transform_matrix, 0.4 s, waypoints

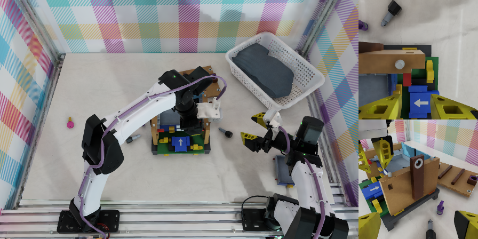R 259 -228 190, 59 78 -21, 80 -60 0, 68. L 275 -59 168, -3 -31 -95, -100 0 3, 27. Camera -159 -6 967, 50 1 -87, -1 -100 -1
right matrix: 0.123 0.800 0.587 0.259 0.170 -0.600 0.782 -0.228 0.978 0.004 -0.210 0.190; gripper: 0.068
left matrix: 0.011 -0.999 -0.031 0.275 -0.952 -0.001 -0.308 -0.059 0.307 0.033 -0.951 0.168; gripper: 0.027

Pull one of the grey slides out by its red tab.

right matrix: 0.122 0.801 0.587 0.259 0.170 -0.599 0.782 -0.228 0.978 0.004 -0.209 0.190; gripper: 0.069
left matrix: 0.013 -1.000 -0.006 0.284 -0.962 -0.011 -0.273 -0.063 0.273 0.009 -0.962 0.133
